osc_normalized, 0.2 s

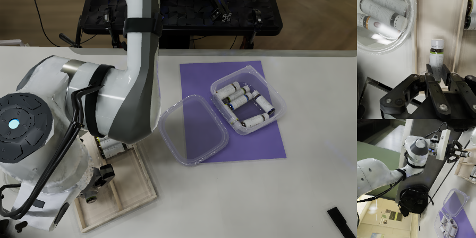R 695 -242 52, -2 -11 -99, -41 91 -9, 22. Camera 812 -48 617, -46 1 -89, 1 100 1

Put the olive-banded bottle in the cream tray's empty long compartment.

[-0.015, -0.016, -0.105, 0.010, -0.026, -0.002, 1.00]
